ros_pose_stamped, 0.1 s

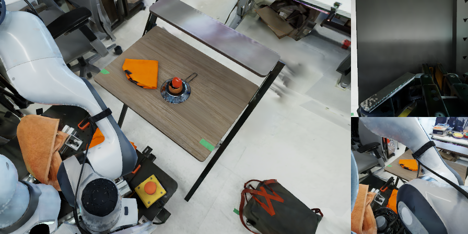R 88 -178 58, -26 8 -96, -4 99 9, 15. Camera 224 -349 850, 35 29 -89, 65 -76 1
pose: {position: {x: 0.0882, y: -0.1783, z: 0.0580}, orientation: {x: 0.026, y: -0.990, z: -0.043, w: 0.128}}
gripper: {position: 0.0152}

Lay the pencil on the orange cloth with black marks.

pose: {position: {x: 0.0877, y: -0.1790, z: 0.0581}, orientation: {x: 0.027, y: -0.990, z: -0.041, w: 0.130}}
gripper: {position: 0.0157}
